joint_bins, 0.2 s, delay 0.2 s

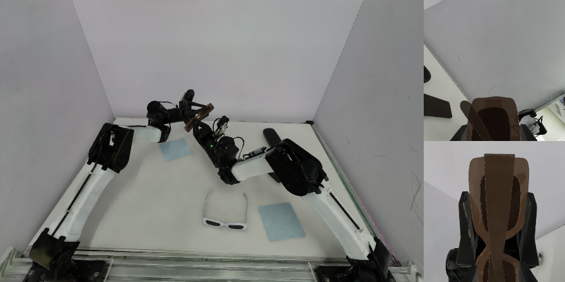R joints 49 147 96 70 15 60, 472 70 202, 80 52 31, 46 -20 -86, 35. L joints -20 156 121 70 67 -96, 519 42 230, -2 -98 21, -45 20 87, 46. Camera -172 9 674, 75 0 -66, 2 -100 2

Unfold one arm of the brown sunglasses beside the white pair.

127 127 127 128 127 128 80 127 127 126 127 127 130 112
